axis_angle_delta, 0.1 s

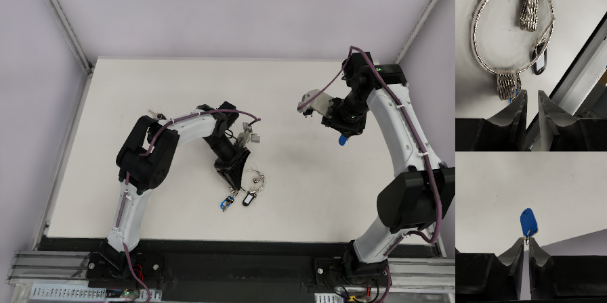R 324 -279 208, 16 11 -98, 96 -23 13, 2. L 243 5 38, -43 -56 -71, -45 -55 70, 12. Camera -171 21 956, 50 1 -87, 2 -100 0

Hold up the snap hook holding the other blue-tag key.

right position: 0.0 0.0 0.0; gripper: 0.0
left position: -0.3 0.6 -1.2; rotation: 0.79 0.61 -0.07 1.1; gripper: 1.1
